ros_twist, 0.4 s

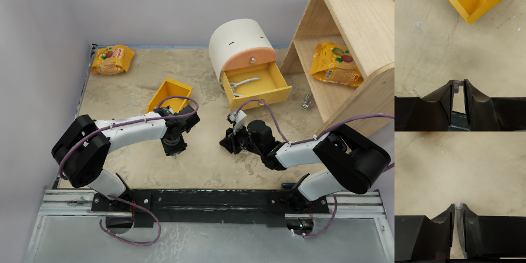R 227 -57 37, 54 70 -47, 70 -68 -21, 13. L 182 128 43, 27 13 -96, 37 -93 -2, 18. Camera -168 31 879, 46 1 -89, 1 -100 -1

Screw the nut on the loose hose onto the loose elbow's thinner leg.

right_twist: {linear: {x: -0.001, y: 0.001, z: -0.002}, angular: {x: 0.00, y: 0.01, z: 0.00}}
right_gripper: {position: 0.000}
left_twist: {linear: {x: 0.000, y: 0.000, z: 0.001}, angular: {x: -0.01, y: 0.00, z: 0.00}}
left_gripper: {position: 0.000}
